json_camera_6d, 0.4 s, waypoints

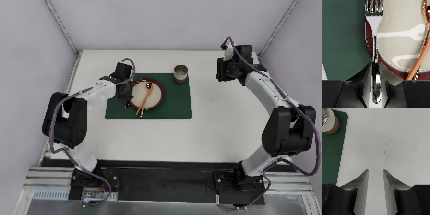R 280 -153 871, -15 -28 95, 98 -18 10, 28. L -168 -59 939, 4 -6 100, 100 6 -3, 11. Camera 853, -1 -49 -87
{"right": {"position": [0.280, -0.153, 0.871], "rotation": [-0.144, -0.942, -0.302, 0.979, -0.181, 0.096], "gripper": 0.028}, "left": {"position": [-0.168, -0.059, 0.939], "rotation": [0.056, -0.997, -0.061, 0.998, 0.058, -0.032], "gripper": 0.011}}

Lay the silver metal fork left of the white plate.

{"right": {"position": [0.279, -0.154, 0.871], "rotation": [-0.143, -0.942, -0.302, 0.979, -0.180, 0.097], "gripper": 0.028}, "left": {"position": [-0.213, -0.054, 0.948], "rotation": [-0.028, -0.994, -0.106, 0.999, -0.031, 0.019], "gripper": 0.000}}
